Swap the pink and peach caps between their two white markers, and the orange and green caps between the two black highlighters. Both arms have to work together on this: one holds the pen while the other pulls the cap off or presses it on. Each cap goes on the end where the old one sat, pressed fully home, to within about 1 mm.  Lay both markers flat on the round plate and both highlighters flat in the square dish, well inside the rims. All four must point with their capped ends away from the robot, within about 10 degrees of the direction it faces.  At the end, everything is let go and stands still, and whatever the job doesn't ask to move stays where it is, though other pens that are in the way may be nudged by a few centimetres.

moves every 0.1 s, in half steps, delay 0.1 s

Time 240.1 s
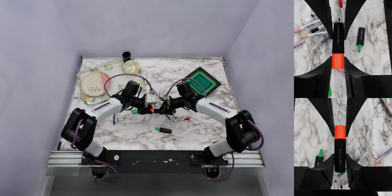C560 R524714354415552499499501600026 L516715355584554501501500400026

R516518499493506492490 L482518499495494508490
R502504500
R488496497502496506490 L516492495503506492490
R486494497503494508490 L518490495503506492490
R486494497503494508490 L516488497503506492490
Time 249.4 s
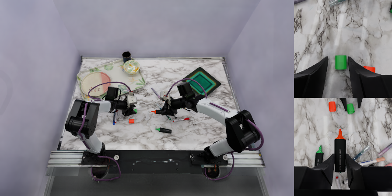C560 R526716355417556501503504600026 L490737368583552517519502402045

L495520486
L497514488
L497512488
L497512486
L495514484
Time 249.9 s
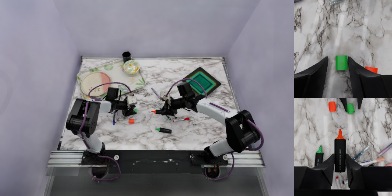C560 R526716355417556501503504600026 L490738368584552518519502402045

L497512486
L497508492
hold
hold
R502500506
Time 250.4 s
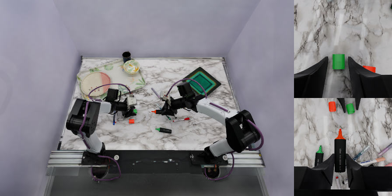C560 R526716355417556501503504600026 L489739366583553517519501402045

R503500512502500504490
R503500518502500506490
R504500524505502508490
R504500526507500510490 L498502498498498500460
R502498526507500512490 L498502498498498500460
R499496520507498512490 L498498498498498500468
R495496514507496510490 L498494498498500500475
R495496512507496508490 L498482498498500500475
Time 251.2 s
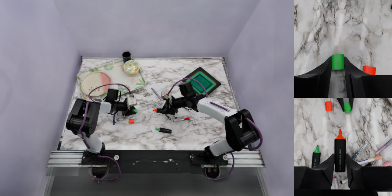C560 R528717357416555503506504600026 L489739367583552517520501402026

R495496510505496508490 L498472498498500500475
R497496510505496508490 L500452498
R497496508505496508490 L502432498
R497498508504498506490 L516410501504502500490
R498498506 L530398502506506500490
